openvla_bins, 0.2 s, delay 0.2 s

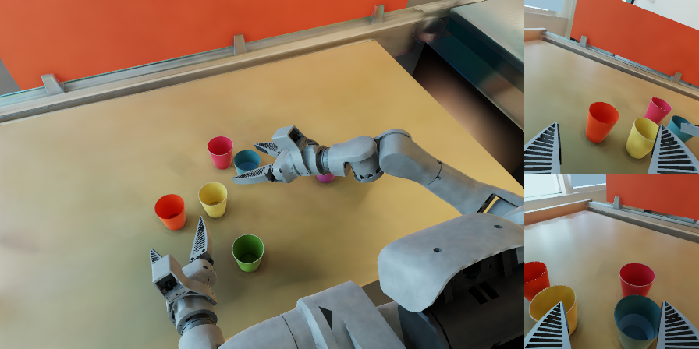R -40 -32 984, -76 1 65, 45 -72 53, 119. L -187 141 811, -32 -48 82, 84 -54 1, 119. Camera 903, 0 -60 -80

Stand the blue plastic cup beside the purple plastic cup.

133 125 131 128 128 128 255 128 128 128 128 128 128 253
